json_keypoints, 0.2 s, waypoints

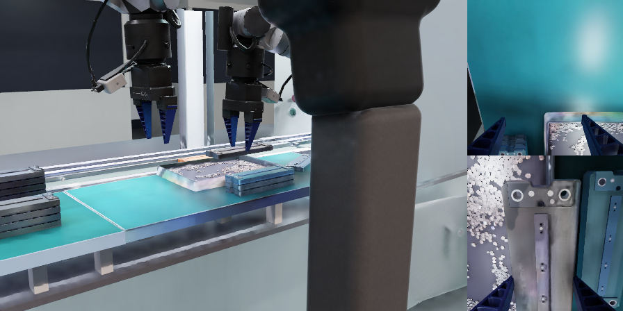R 268 15 89, 0 0 -100, -100 0 0, 53. L 261 244 135, 0 -1 -100, 100 0 0, 71. Camera -598 707 298, 77 -60 -21, -61 -79 0
{"right": {"points": [267.4, 14.6, 208.8, 304.2, 15.1, 88.9, 231.2, 15.2, 88.7]}, "left": {"points": [260.8, 244.5, 255.4, 306.3, 243.9, 135.4, 215.3, 243.5, 135.5]}}

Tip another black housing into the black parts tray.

{"right": {"points": [260.3, 14.9, 208.8, 290.5, 15.4, 88.9, 230.5, 15.4, 88.8]}, "left": {"points": [260.9, 244.4, 255.6, 306.7, 243.7, 135.6, 215.0, 243.4, 135.6]}}
